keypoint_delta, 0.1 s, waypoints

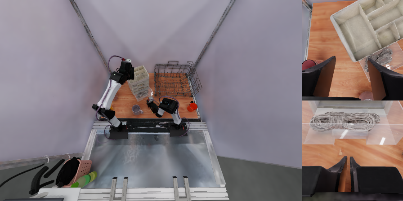R -26 903 473, -48 14 86, 87 -2 49, 5. L -195 585 565, -9 54 83, 99 12 2, 60. Camera 936, 2 88 47, 100 -2 0

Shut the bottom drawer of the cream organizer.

R495493505506489504499490499 L496514530450502510448508461
